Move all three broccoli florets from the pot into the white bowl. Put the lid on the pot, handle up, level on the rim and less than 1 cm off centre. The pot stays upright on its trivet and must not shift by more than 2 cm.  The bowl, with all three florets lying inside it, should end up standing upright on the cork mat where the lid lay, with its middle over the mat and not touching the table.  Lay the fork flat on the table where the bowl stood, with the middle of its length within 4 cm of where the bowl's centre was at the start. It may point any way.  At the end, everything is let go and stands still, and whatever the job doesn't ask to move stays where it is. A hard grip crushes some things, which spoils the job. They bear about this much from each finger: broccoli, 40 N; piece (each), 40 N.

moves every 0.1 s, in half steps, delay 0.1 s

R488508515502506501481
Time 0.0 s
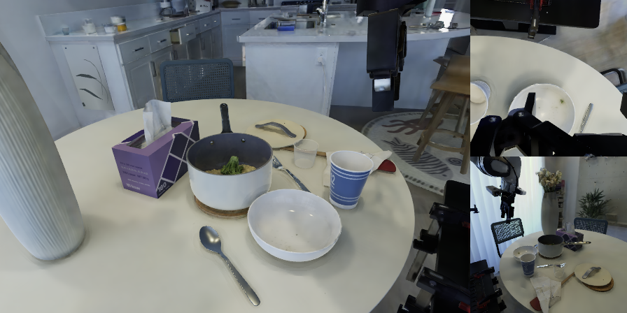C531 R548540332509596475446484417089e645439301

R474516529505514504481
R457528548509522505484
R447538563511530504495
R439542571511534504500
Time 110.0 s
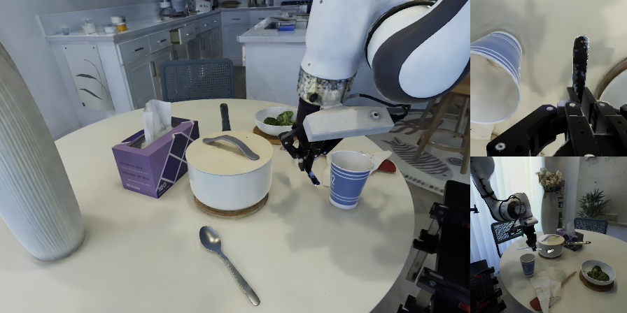C531 R534587370498598521401501485012e607442321

R468540432501518503490
R466540432501518503490
R465542434501516503490
R465542434501516503490
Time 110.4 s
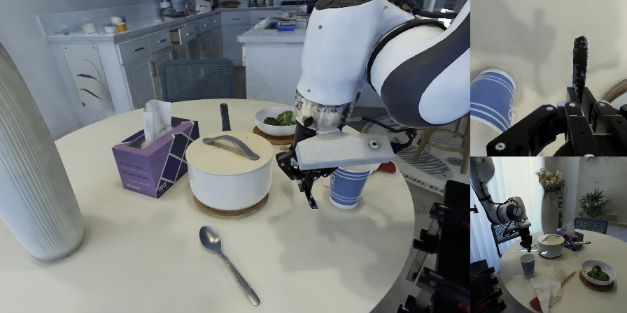C531 R532593359500598521400501494012e603444319

R465542434499516502490
R463542433500516500490
R462542435502516501490
R463530456501512503490
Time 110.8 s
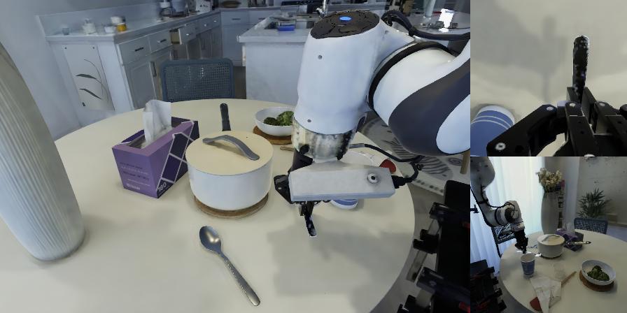C531 R530599349502598521400501502012e598446317

R463530463501510503490
R463528467501510503490
R465528468501510503490
R467522475501506503490
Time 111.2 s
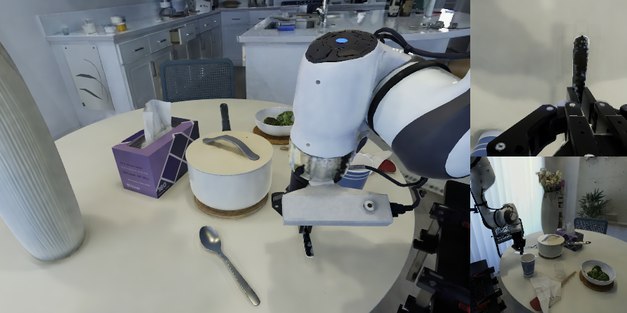C531 R529603343503598521400501508012e593448315

R468524484
R471524491
R472526496
R473526498502502501490
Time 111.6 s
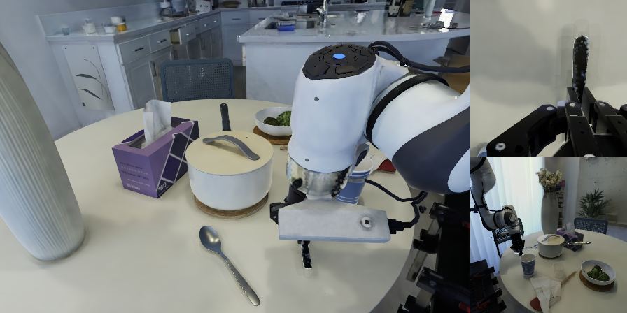C531 R528607340503598520400501509012e590450314

R473524498
R471524498
R471524498
R473518498
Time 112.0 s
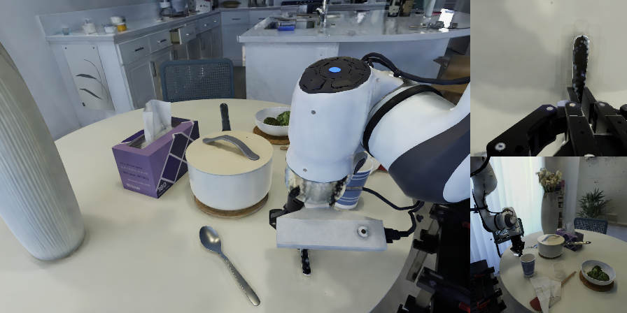C531 R528610340504598521401502510012e587451313

R474512501
R473508503
R473504503
R473502503
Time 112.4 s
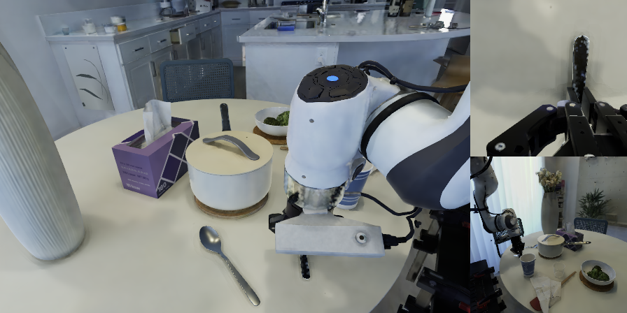C531 R527611339504598521401502510012e585452313

R478502502
R486502503
R495502502
hold
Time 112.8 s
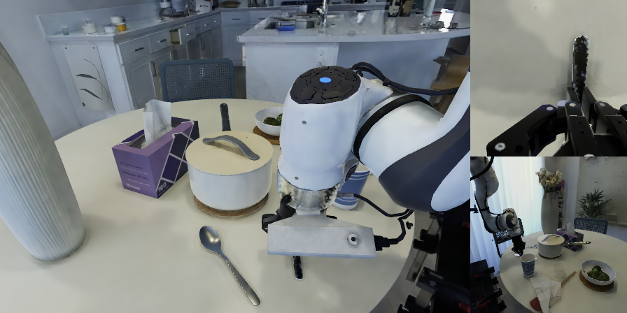C531 R524611340503598522400501509012e584453313

hold
hold
hold
R503500499498500499525
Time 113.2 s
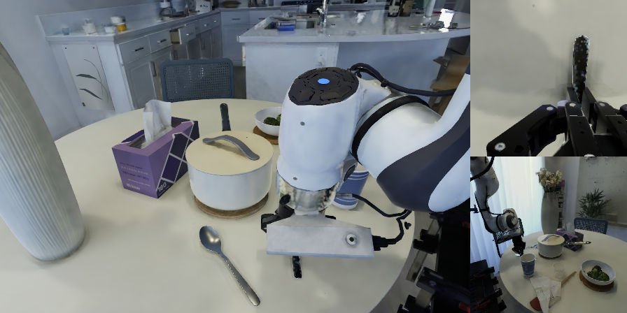C531 R524611340503598522400501510012e584453312

R503500499498500499525
R503500499498500499524
R503500499498500499515
R503500499498500499505
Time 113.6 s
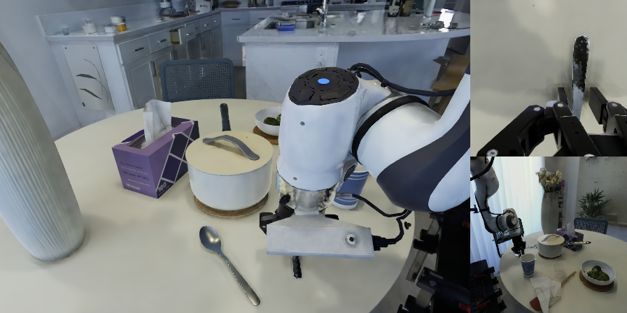C531 R524611340503598522400501510036e584453312

hold
hold
hold
hold
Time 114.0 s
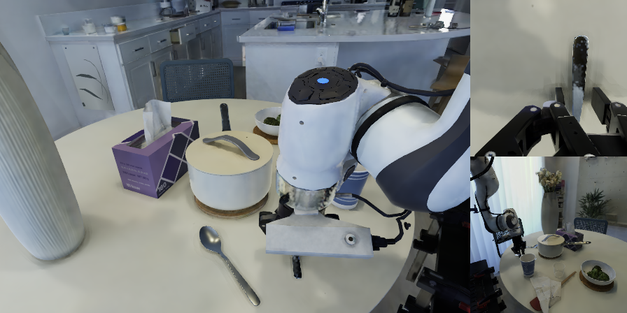C531 R524611340503598521401501510036e584453313

hold
hold
hold
R500476496
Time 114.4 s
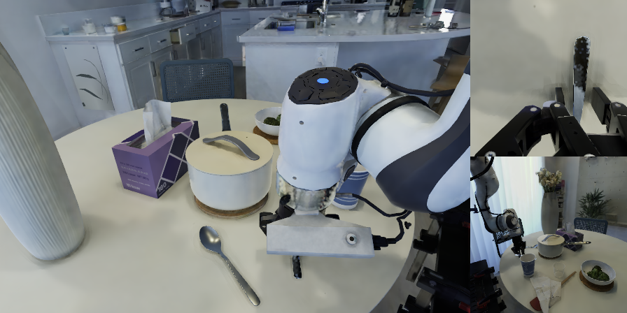C531 R525612340503598521400501510036e585453313

R500454489
R500418483
R502386477
R506382477
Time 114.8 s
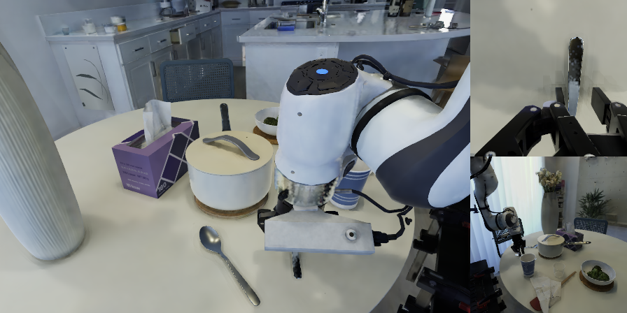C531 R523606338503598521400501509036e589450313

R510388478
R516422485
R517454489
R517478494
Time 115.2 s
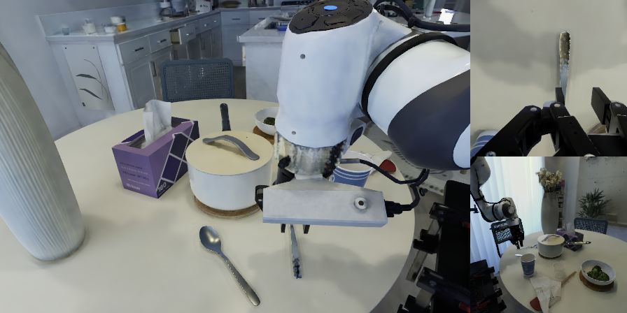C531 R523593336502598521400500509036e599445312

R512492496
R510494497
R507494498
R505492498
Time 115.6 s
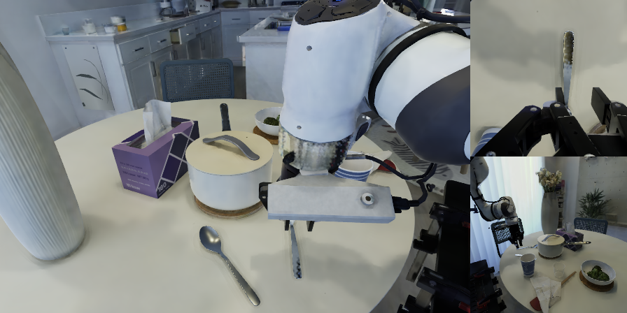C531 R524593336502598521400501509036e601444312

R503492497
R501494496
R501496498
hold
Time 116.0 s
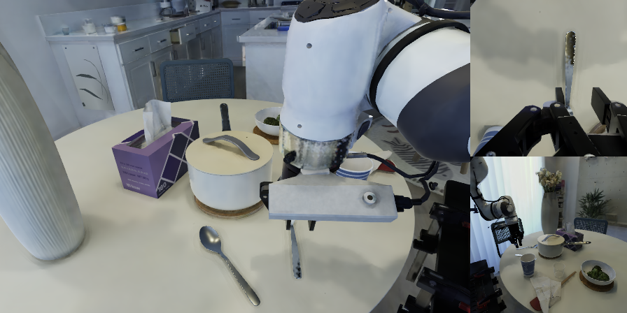C531 R524592335503598521400501509036e601444312

hold
hold
hold
hold
hold
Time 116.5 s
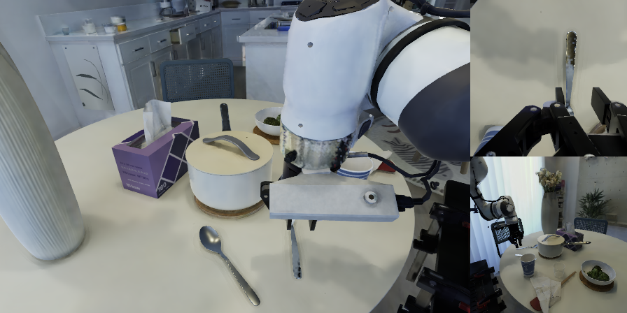C531 R524592336503598521400501509036e602443312

hold
hold
hold
hold
